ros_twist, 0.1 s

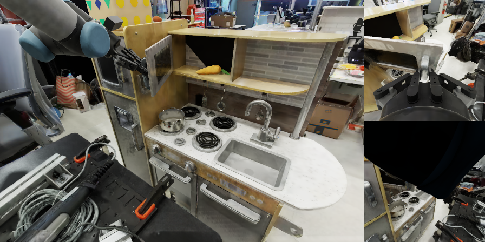R 638 157 401, 50 -58 -64, -76 -65 0, 18. Camera 260 -327 581, 64 54 -55, 63 -77 -3

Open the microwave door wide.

twist: {linear: {x: -0.011, y: 0.022, z: 0.000}, angular: {x: 0.00, y: -0.03, z: -0.05}}
gripper: {position: 0.004}
